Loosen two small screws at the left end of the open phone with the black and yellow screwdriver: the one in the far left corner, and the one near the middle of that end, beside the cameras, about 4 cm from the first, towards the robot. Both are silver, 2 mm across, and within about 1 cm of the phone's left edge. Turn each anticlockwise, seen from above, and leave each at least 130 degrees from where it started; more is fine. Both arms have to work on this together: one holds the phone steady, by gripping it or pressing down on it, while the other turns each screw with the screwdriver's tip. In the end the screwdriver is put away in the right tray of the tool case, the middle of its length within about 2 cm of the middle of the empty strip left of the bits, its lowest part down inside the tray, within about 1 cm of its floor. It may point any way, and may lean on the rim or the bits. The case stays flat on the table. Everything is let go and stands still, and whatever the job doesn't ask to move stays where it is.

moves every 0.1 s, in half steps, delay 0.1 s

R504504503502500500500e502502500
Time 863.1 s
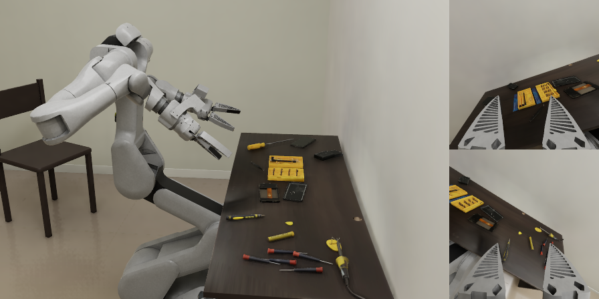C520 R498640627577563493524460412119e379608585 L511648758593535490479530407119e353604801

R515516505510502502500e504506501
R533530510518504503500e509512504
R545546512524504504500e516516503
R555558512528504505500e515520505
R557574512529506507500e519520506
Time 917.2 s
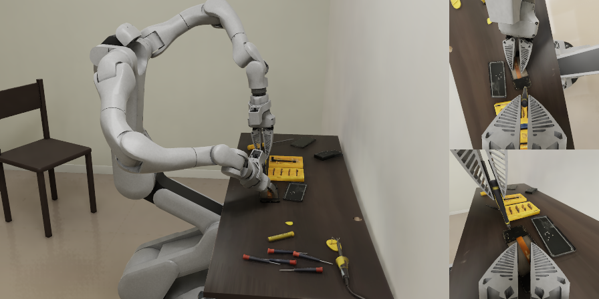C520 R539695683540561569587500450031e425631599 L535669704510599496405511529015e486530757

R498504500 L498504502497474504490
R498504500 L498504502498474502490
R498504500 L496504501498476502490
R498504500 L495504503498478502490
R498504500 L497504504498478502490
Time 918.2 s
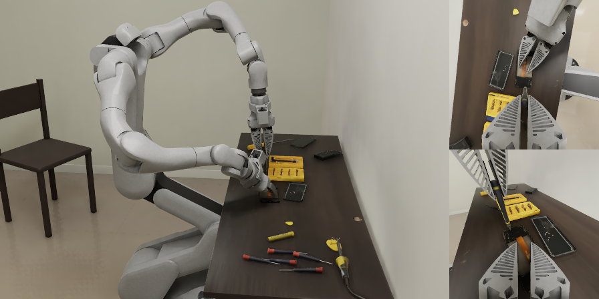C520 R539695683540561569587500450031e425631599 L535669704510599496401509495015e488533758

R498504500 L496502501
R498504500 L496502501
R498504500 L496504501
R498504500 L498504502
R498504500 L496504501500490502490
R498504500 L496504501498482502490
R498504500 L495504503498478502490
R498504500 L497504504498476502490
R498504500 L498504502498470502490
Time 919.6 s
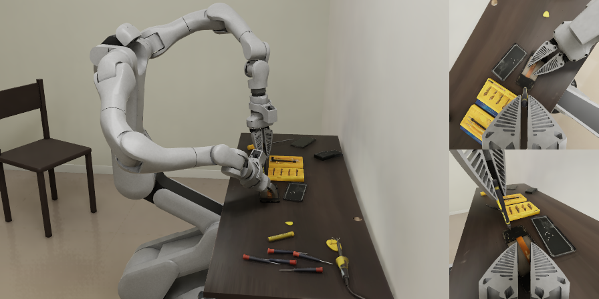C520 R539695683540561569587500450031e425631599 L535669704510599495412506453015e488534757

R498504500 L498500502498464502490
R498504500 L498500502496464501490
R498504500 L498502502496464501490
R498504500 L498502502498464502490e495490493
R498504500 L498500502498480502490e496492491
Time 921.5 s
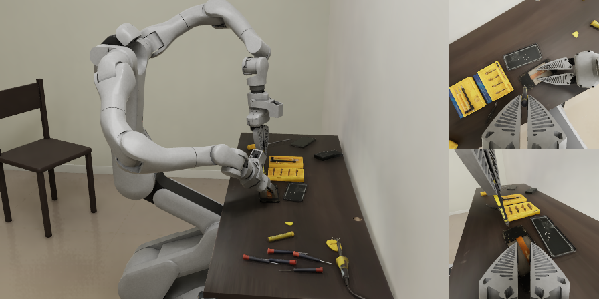C520 R539695683540561569587500450031e425631599 L533666704509599496443502418015e486530758

R495474493 L502490500484502489490
R496468491 L507492497482500487490
R494470487 L506492499484500489490
R492472486 L506494499484500489490
R492474488 L506494499484500489490
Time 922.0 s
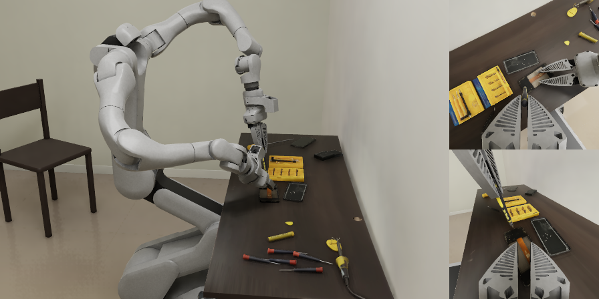C520 R538690680540561568587500450031e424629596 L533665704518597484441497419015e484527770

R490474488 L504494499486498489490
R490474488 L506494499489498492490
R492478488 L506494499491498492490
R492480488 L506496499491498492490
R494480491 L506496499493500493490
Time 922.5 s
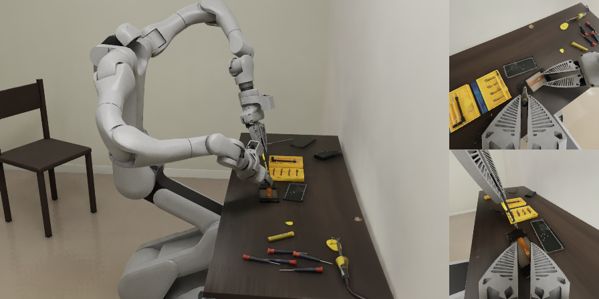C520 R536685677540561568587500450031e422625593 L534664704525593474441493419015e482529781

R493482493 L508496501493500493490
R493482493 L506494501493498495490
R495484495 L504494499495498495490
R495486495 L507496497493498493490
R494486497 L508496501493498493490
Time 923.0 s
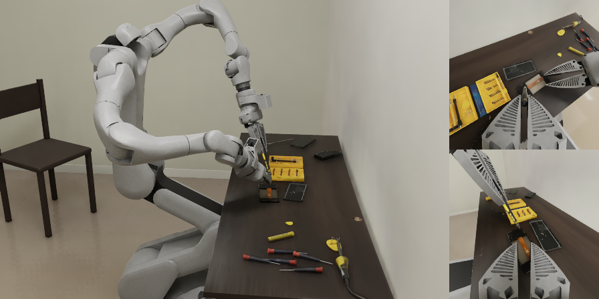C520 R535682675540561568587500450031e421623591 L534664704529591469441492420015e480530787

R496486497 L506496501493498493490
R496486497 L506496501493498493490
R496486497 L506496501493498493490
R496488497 L506496501493498495490
R498488498 L506496501495498495490
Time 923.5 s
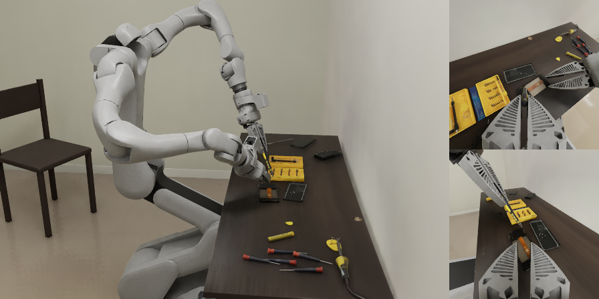C520 R534680673540561568587500450031e420622589 L534664704534587465441491420015e479533793

R498488500 L506496499495498495490
R498488502 L504498499497498495490
R498490502 L504500501
R500492502 L506498503488496488490
R500494502 L508496503480492478490e479556567
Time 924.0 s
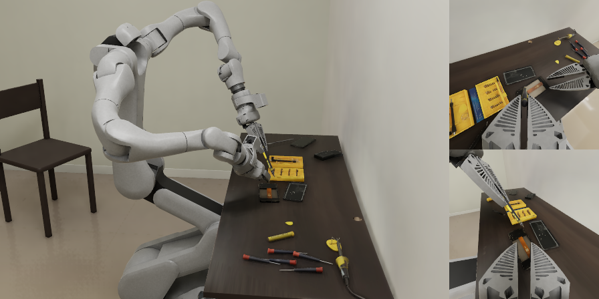C520 R533679673540561568587500450031e419621589 L535663704539584462441490420015e478536797

R500494502 L502494498476488477490
R502492502 L504494499476486477490
R502494502 L502496502476484477490
R502496502 L502496502478482478490
R502496502 L502500502480480478490
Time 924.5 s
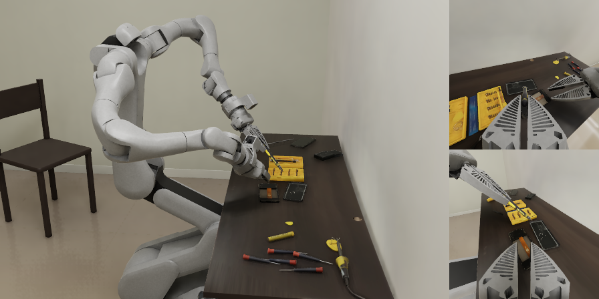C520 R533679673539561568587500450031e419621588 L537661704560564452447487416015e475552809

L497504504482480478490
L493510507483478481490
L491512504485478481490
L493512503487476481490
L491518502489476484490
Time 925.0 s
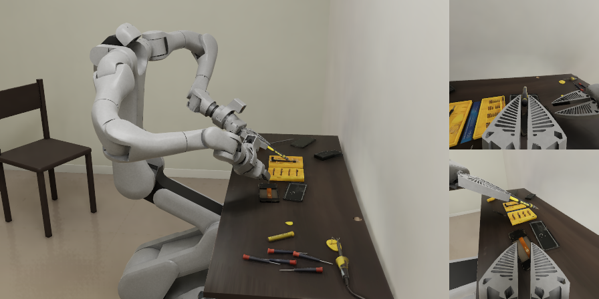C520 R533678673539561569587500450031e419621588 L539657703580540456458484411015e479575807

L488540530494472487490e333736569
L487550548499468486490e310740546
L491550561502470490490e335690537
L492558576507472495490e358642531
L492560578508476499490e388598524
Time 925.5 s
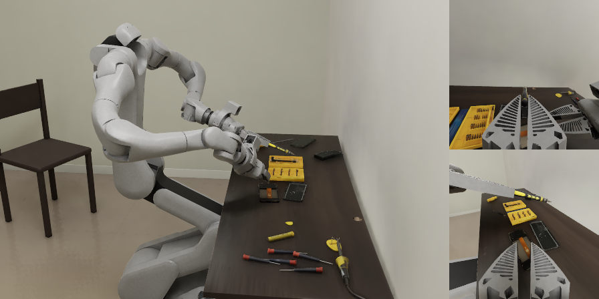C520 R533678673539561569587500450031e419621588 L539652696587527458463479409015e466603812

L484562562509484504490e424558516
L475558526506494509490
L495518507
L503500507
L503500507
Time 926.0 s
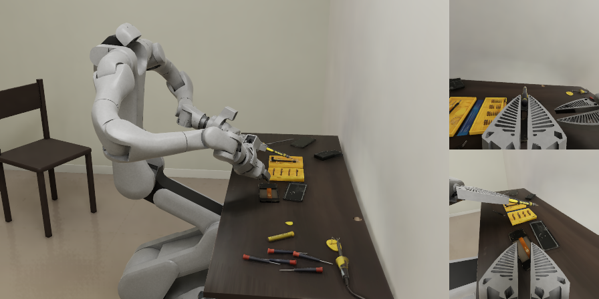C520 R533678673539561569587500450031e419621588 L537660704590529467471482406015e454614815

L505502507
L503500507
L503500505
L502500502
L502500502
hold
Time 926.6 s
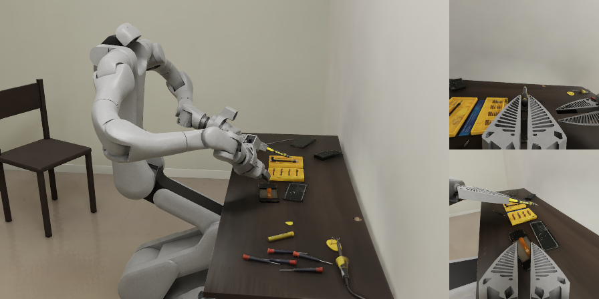C520 R533678673539561569587500450031e419621588 L537660705590529467471482406015e453614815

hold
L506504503e496506499
L517514515503496496490e484516499
L528534534507492495490e468528498
L533554555511490498490e453534501
L533574577514486501490e440536503
L525590596516484503490e432536504
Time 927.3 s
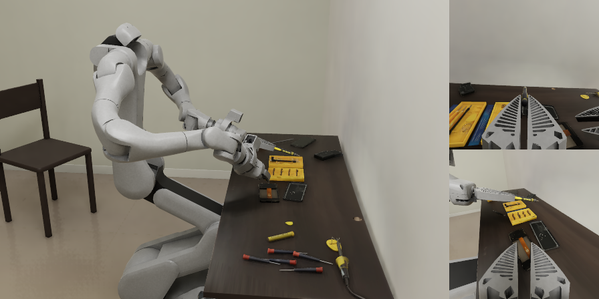C520 R533678673539561569587500450031e419621588 L547664715593526475477489403015e447618816

L514594602517484507490e434528504
L503586594515486509490e442520504
L495562560509492508490e461514503
L490534523503496505490e484506501
L494512501
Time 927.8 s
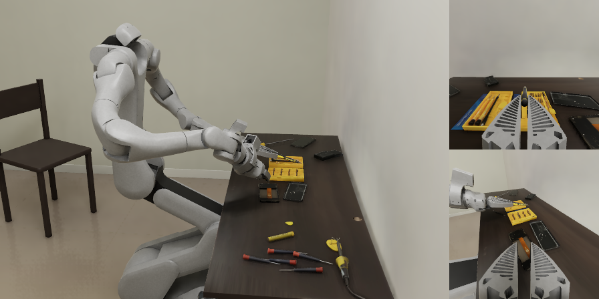C520 R533678673539561569587500450031e419621588 L551680736595530489489500401015e434623817

hold
hold
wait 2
L500504498
L500508498
L500510498
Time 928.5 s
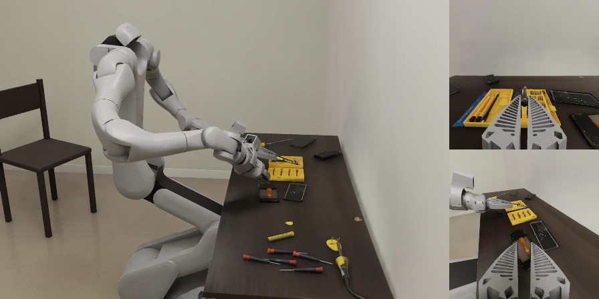C520 R533678673539561569587500450031e419621588 L550681736595531490490500401015e434624816

L501510496e479516492
L501510496e476520489
L494522497
L496516499
L500510500
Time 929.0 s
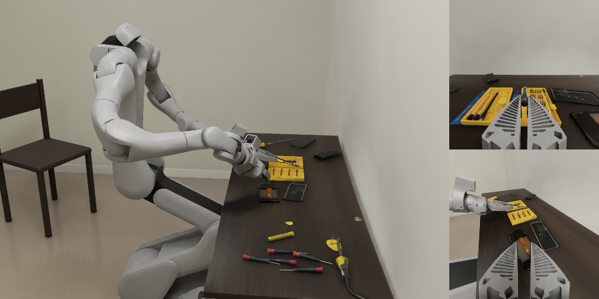C520 R533678673539561569587500450031e419621588 L551684736595531490490500401015e431628814

L498512498e479516492
L498512498e474518489
L492522499
L496520499
L500512500
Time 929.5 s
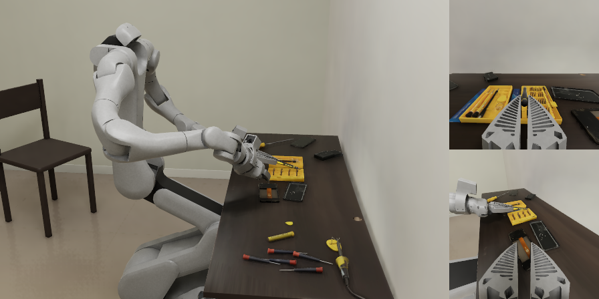C520 R533678673539561569587500450031e419621588 L551686736595531490490500401014e427630813

L498506498
L498506498e481512492
L498506498e479514492
L494512499
L496510499
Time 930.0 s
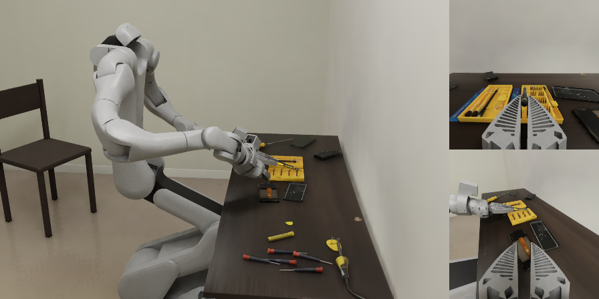C520 R533678673539561569587500450031e419621588 L551688736595530490490500401014e425632811

L500508500
L500508500
L498506498e485508493
L498504498e483510493
L496510499
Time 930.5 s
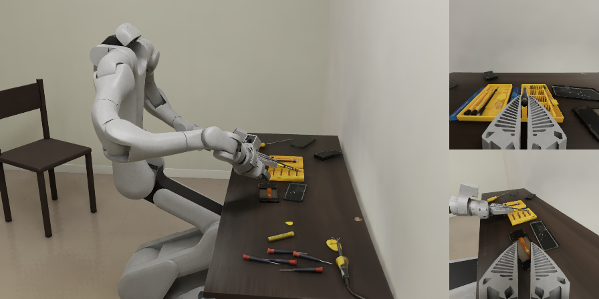C520 R533678673539561569587500450031e419621588 L551689736595530490489500401014e424633810

L498508500
hold
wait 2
L500502502502500500514
L498502502502500500512
L498502500500500500511
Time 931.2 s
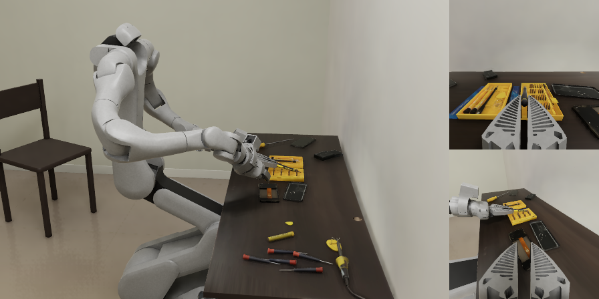C520 R533678673539561569587500450031e419621588 L551690736595531490489500401019e423634810

hold
hold
hold
L492482501
L484464501
L467440502
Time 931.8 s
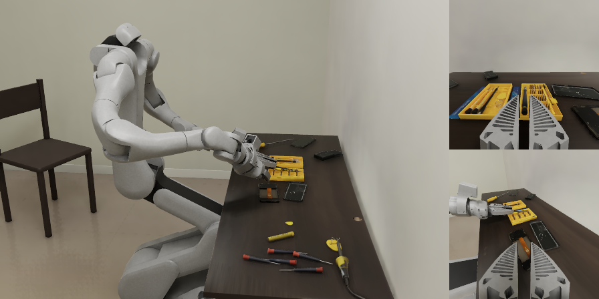C520 R533678673539561569587500450031e419621588 L550687736595530490490500401025e422633811

L453428503
L445426502500502502540
L441430501499502504540e451470525
L462462499501502504527e459490511
L475502493499502504509
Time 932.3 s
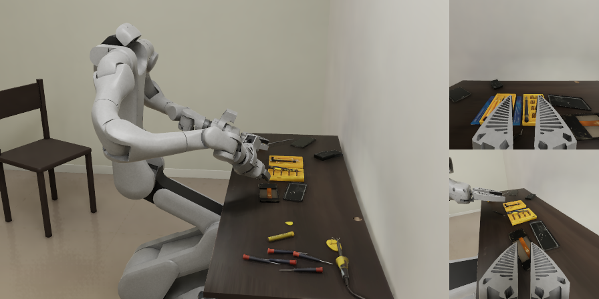C520 R533678673539561569587500450031e419621588 L540668738595530490490500401064e416625818

L493506495
hold
hold
hold
hold
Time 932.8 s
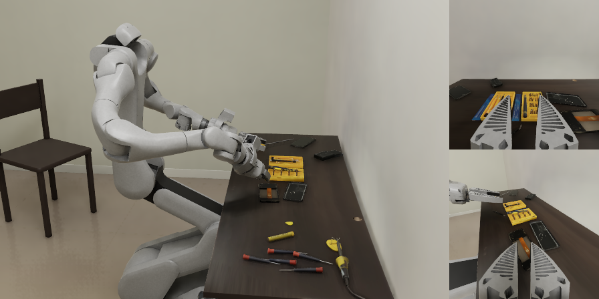C520 R533678673539561569587500450031e419621588 L538668737595531490489500401069e414625818

hold
hold
hold
hold
hold
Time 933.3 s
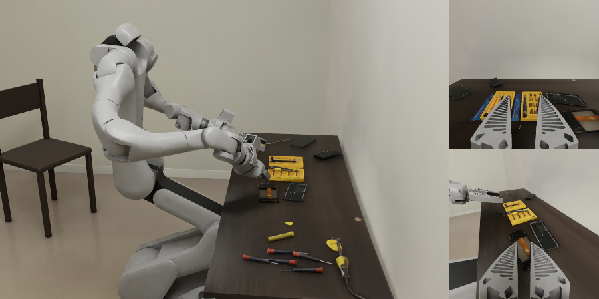C520 R533678673539561569587500450031e419621588 L538668737595531490489500401070e414625818

hold
hold
hold
hold
hold
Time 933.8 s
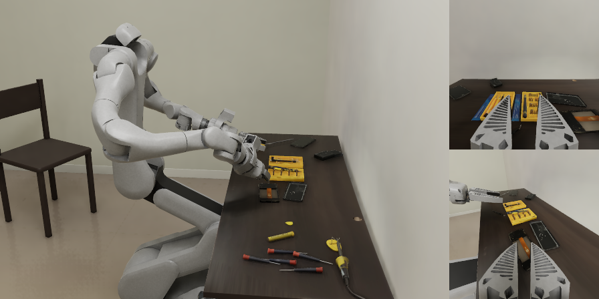C520 R533678673539561569587500450031e419621588 L538668737595531490489500401070e414625818

done
